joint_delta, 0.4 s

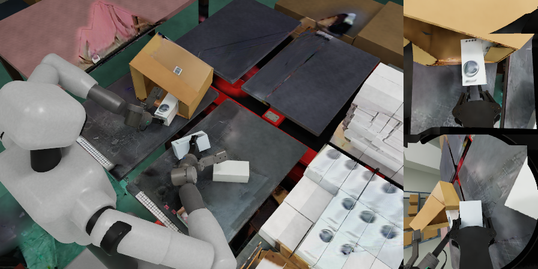R joints 45 49 -81 -109 131 -23 -24, 489 -64 71, 75 43 -51, -23 -54 -81, 57. L joints -83 37 111 -105 -133 -13 70, 482 163 45, 58 17 -80, 30 -95 1, 24. Camera -46 -560 1176, 43 38 -82, 67 -75 0

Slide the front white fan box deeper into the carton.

R470504503518502499570460 L498497504515503502489499
